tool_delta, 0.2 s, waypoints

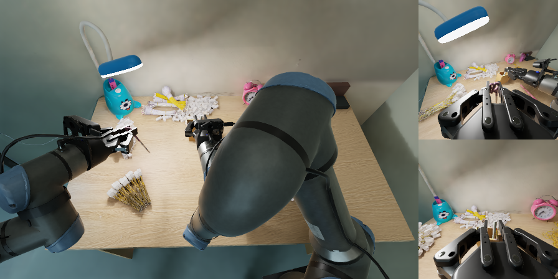R -26 638 506, -19 30 94, 98 9 17, 30. L -228 528 372, 42 46 78, 90 -11 -43, 22. Camera 775, 1 84 54, 100 -1 0

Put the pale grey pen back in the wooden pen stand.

R510499486500484501520 L500500500500500500478
